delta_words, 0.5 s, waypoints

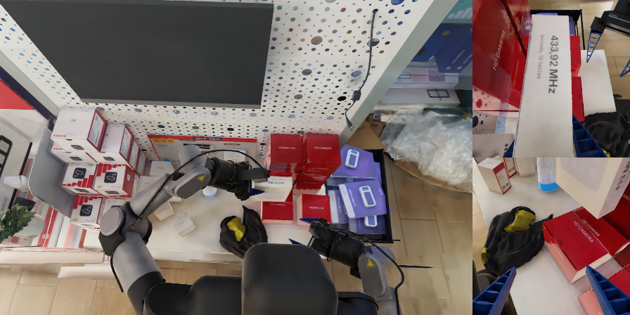R 222 1046 175, -68 60 42, 53 0 85, 80. L 83 922 302, 74 67 3, 0 5 -100, 32. Camera 1200, 0 91 41, 100 0 0

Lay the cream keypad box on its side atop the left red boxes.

R right 0 open 1 L left 37 up 136 near 49 tipaway 29 cw 9 tipright 11 close 32
